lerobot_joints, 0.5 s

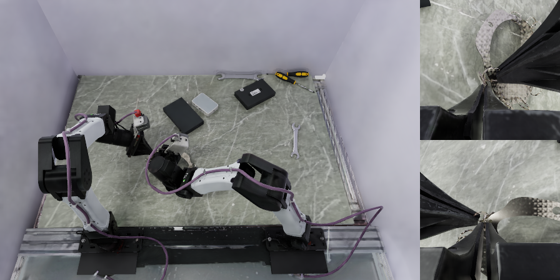R joints 69 121 72 19 46 55, 285 164 84, 89 31 -33, 10 -85 -51, 3. L joints 4 101 60 -46 59 68, 302 196 79, 9 -85 -51, -93 -25 26, 2. Camera -175 7 957, 51 -3 -86, -1 -100 3
{"right_j1.pos": 69.4, "right_j2.pos": 121.0, "right_j3.pos": 72.4, "right_j4.pos": 19.4, "right_j5.pos": 46.4, "right_j6.pos": 55.1, "right_grip.pos": 4, "left_j1.pos": 3.9, "left_j2.pos": 100.5, "left_j3.pos": 60.1, "left_j4.pos": -46.0, "left_j5.pos": 58.6, "left_j6.pos": 67.8, "left_grip.pos": 3}

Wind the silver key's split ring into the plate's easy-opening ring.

{"right_j1.pos": 68.7, "right_j2.pos": 120.3, "right_j3.pos": 68.6, "right_j4.pos": 23.8, "right_j5.pos": 44.2, "right_j6.pos": 64.5, "right_grip.pos": 0, "left_j1.pos": 6.8, "left_j2.pos": 99.6, "left_j3.pos": 54.1, "left_j4.pos": -38.0, "left_j5.pos": 65.5, "left_j6.pos": 67.2, "left_grip.pos": 0}
